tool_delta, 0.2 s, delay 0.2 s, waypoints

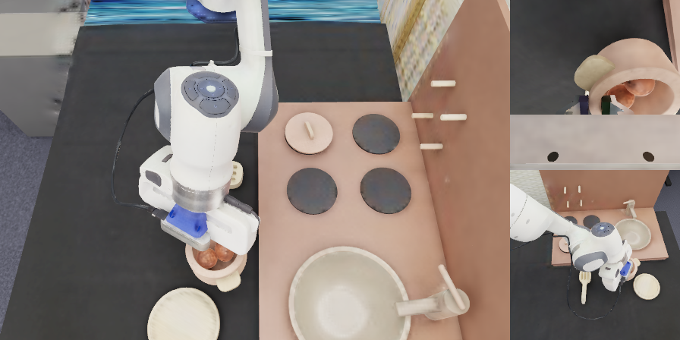R -110 627 194, -19 92 -34, 87 -1 -49, 14. Camera 749, -1 89 45, 100 1 0

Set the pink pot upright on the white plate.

R405501540500501499486
